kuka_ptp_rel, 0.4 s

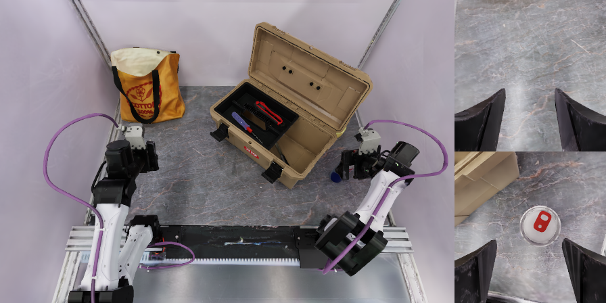R joints -43 59 48 -51 -37 -45, 220 -391 151, 69 19 -70, 23 -97 -4, 81. L joints 1 37 44 -41 0 1, 229 310 213, 84 2 -55, 2 -100 0, 56. Camera -166 9 954, 49 3 -87, 1 -100 -3

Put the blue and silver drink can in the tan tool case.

R: PTP_REL {A1 2.52, A2 0.77, A3 -3.57, A4 6.71, A5 1.64, A6 3.13}
R: GRIP(82.0)
L: GRIP(56.4)
